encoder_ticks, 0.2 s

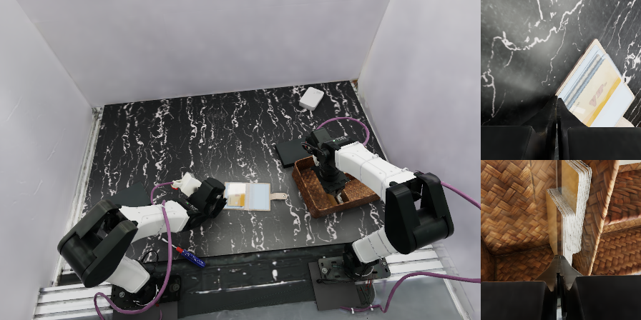R joints 14 83 53 -55 15 0, 224 -293 73, 14 -24 -96, 21 -94 27, 0. L joints -47 88 34 1 -21 -84, 257 69 18, 64 -17 -75, 49 -66 56, 0. Camera -143 26 891, 54 -4 -84, -10 -99 -2
2212,2998,2652,1422,2217,2053,0,1508,3052,2434,2060,1804,1098,0

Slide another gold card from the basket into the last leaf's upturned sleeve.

2211,2989,2658,1420,2216,2052,0,1508,3061,2432,2040,1808,1102,0
